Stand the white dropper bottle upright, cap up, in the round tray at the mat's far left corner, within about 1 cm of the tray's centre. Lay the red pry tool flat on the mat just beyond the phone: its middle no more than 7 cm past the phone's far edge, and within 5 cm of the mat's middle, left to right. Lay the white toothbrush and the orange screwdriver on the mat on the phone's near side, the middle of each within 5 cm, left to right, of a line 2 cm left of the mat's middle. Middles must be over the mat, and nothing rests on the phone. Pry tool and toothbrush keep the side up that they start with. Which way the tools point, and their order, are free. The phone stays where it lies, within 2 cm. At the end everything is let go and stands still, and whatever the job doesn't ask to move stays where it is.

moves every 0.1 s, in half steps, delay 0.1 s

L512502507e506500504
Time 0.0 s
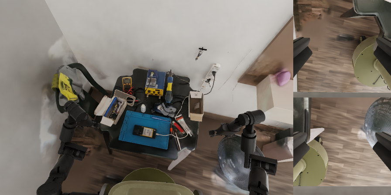C562 R622780330503600503600497495080e643743284 L410782340501600496600499498079e392747301

L548508531506500498500e523498511
L593516559510502495500e547496517
L633518579514506493500e570490526
L663514591522508495500e584482527
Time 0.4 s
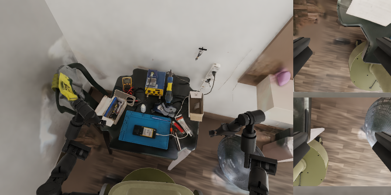C562 R622780330503600503600497495079e643743284 L424785349503600500600497497079e399745304

L684508596526508497500e594476527
L696496595532512496500e602468524
L695482587536516498500e601464518
L684470572536516498500e595460513
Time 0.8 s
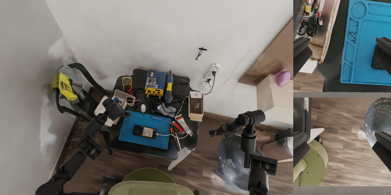C562 R622780330503600503600497495079e643743284 L464786368505598520599497489079e419740309

L659464557534516498500e580462506
L622466541526514499500e560470503
L573476524516508499500e536480500
L527488511508504498500e512494499
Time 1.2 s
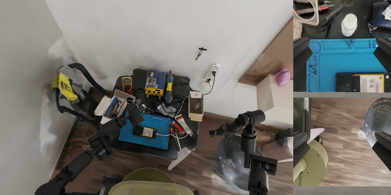C562 R622780330503600503600497495079e643743284 L494780379509592539598500478079e434733311

L504498504
hold
hold
hold
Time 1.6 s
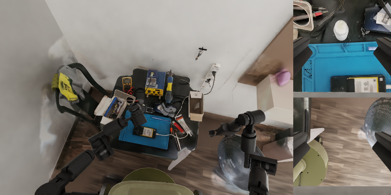C562 R622780330503600503600497495079e643743284 L497778379510591541597500477079e436732311

L500510506500500500495
L500520508500500500495
L501524510500500500494
L501524510500500500494e484492509
L501522510500500500494e483490511
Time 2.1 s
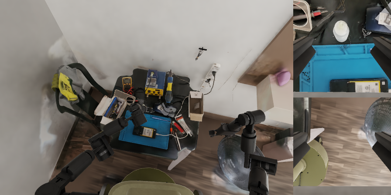C562 R622780330503600503600497495079e643743284 L497782381510591541597500477073e435733310

L499524512500500500494
L501524512500500500494
L503524510500500500494
L503524510500500498494
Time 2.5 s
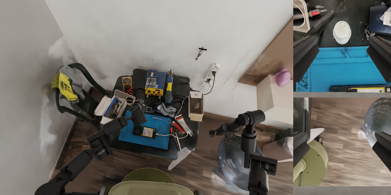C562 R622780330503600503600497495079e643743284 L497787383510591541597500477063e434732311

L501524510500500498494
L501524510500500500494
L501526510500500500494
L501524510
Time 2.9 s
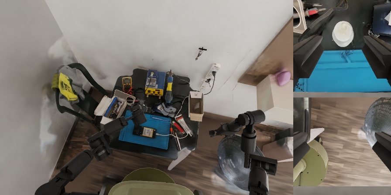C562 R622780330503600503600497495079e643743284 L497793385510591541597500477053e434733311

L503524510
L503522510
L503522510
L503520510
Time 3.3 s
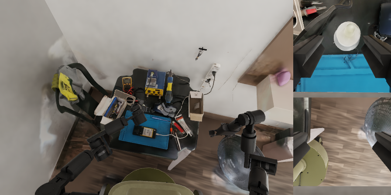C562 R622780330503600503600497495079e643743284 L497798388510591541597500478052e434734311

L503516510
L502510508
L500506506
L500502504500500500495
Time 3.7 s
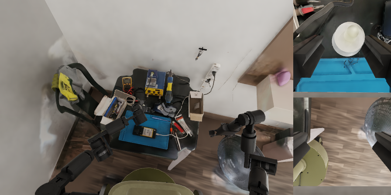C562 R622780330503600503600497495079e643743284 L497802389509591541597500478052e435734310

L500502502500500500495
L500500502500500500494
L500500500500500500494
L500500500500500500495
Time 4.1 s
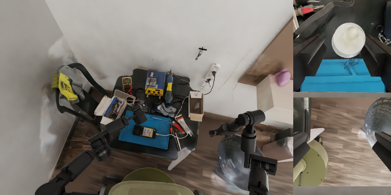C562 R622780330503600503600497495079e643743284 L497802390509591541597500478045e435734310

L500500500500500500494
L500500500500500500494
L500500500500500500495
L500500500500500500494
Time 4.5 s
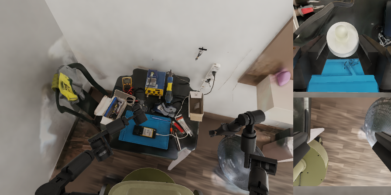C562 R622780330503600503600497495079e643743284 L497802390509591541597500478036e435734310

L500500500500500500494
L500500500500500500495
L500500500500500500495
L498490496500500500507
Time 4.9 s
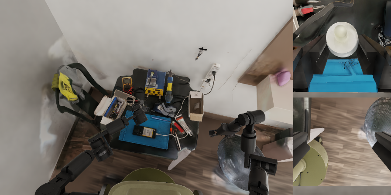C562 R622780330503600503600497495079e643743284 L497802390509591541597500478035e435734310

L498480492
L497486488500502500500
L495494486
L493498488500502500507
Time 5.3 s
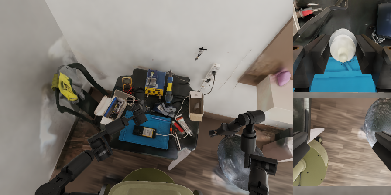C562 R622780330503600503600497495079e643743284 L498798388510591541597500476032e434734310

L495500490
L497494486500504500500
L497490480500506500500
L495484484
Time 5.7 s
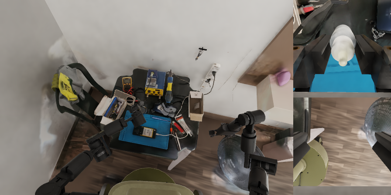C562 R622780330503600503600497495079e643743284 L497797385511590541597500474032e432736310

L497478490
L500486496
hold
hold
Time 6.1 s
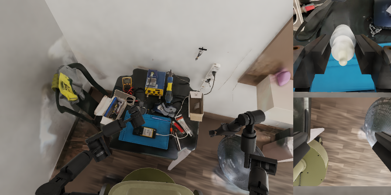C562 R622780330503600503600497495079e643743284 L497795383512591541596500473032e431736310

hold
L490496495492498502500
L479492491486494503500
L478490493486492503500
L478494495486492503500
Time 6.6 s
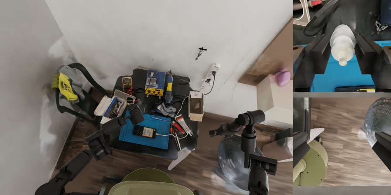C562 R622780330503600503600497495079e643743284 L493794382509593535597500476032e431733312

L478494495486492503500
L478494495488492503500
L476496495490492503500e491470517
L476498495490492503500e487468517
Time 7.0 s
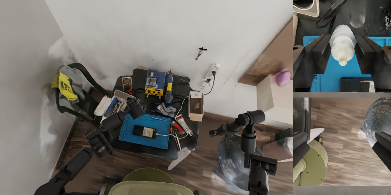C562 R622780330503600503600497495079e643743284 L488793381505596526598500482032e433728314

L476496497490492503500
L474496497490492501500
L476498497490492501500
L478500497490492501500
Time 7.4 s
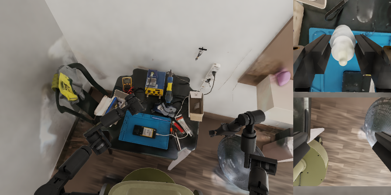C562 R622780330503600503600497495079e643743284 L484792380503598519599500488032e432723316

L486498499494496500500
L488498499494496500500e492478508
L484500499494494500500e493474510
L486498501494494500500
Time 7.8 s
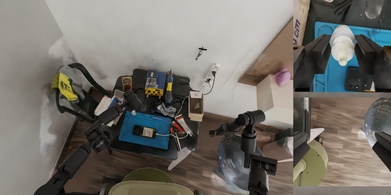C562 R622780330503600503600497495079e643743284 L480792379502599513600499492032e431719318

L484500501494496500500
L488498501496496500500
L488498501
L488500501496496500500
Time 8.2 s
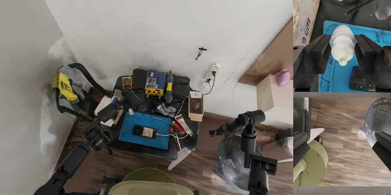C562 R622780330503600503600497495079e643743284 L476792380500599510600500496032e430716319

L488502501
L490498503498498500500
L492498502498498500500
L492500502498496500500
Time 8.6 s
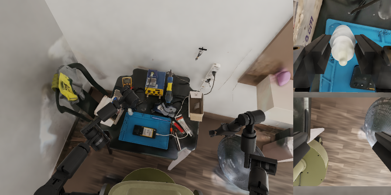C562 R622780330503600503600497495079e643743284 L474792379500600508600500498032e430715319

L494500502
L494500502
L496500502
L496500500498498500500e494488504
